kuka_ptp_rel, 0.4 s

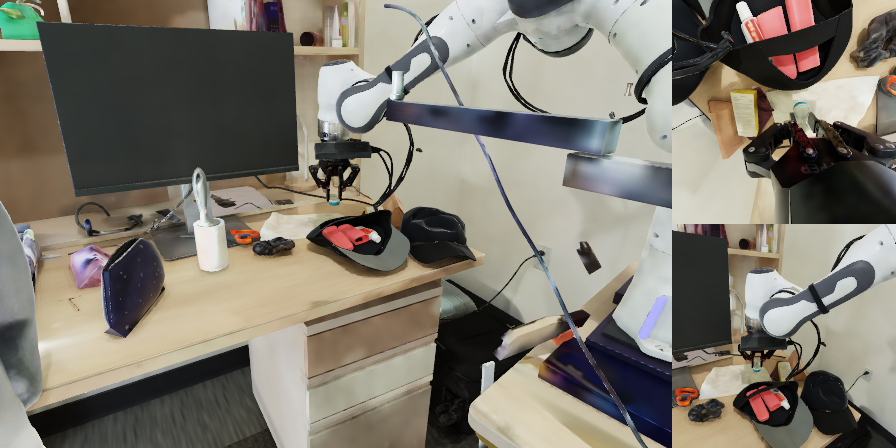R joints -20 50 32 -85 -41 131 63, 741 53 104, 13 -9 -99, 55 84 -1, 28. Camera -75 752 446, 70 -61 -37, -65 -76 0

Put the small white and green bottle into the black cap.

PTP_REL {A1 -0.04, A2 -4.92, A3 2.79, A4 -8.41, A5 -1.48, A6 -0.17, A7 -2.99}
GRIP(0.0)
